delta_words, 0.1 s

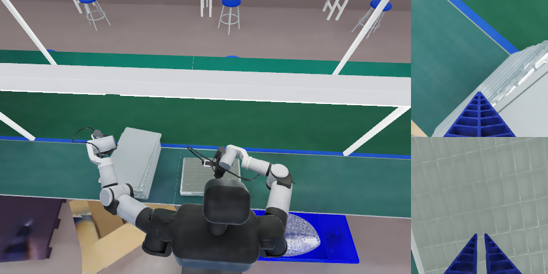R 66 1250 495, -26 96 4, 20 1 98, 12. L -602 1120 593, -32 87 38, 76 0 65, 0. Camera 1330, 0 85 53, 100 0 0

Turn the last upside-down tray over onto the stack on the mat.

R right 40 up 23 near 5 tipaway 1 cw 14 close 1 L right 12 down 6 near 2 tipaway 0
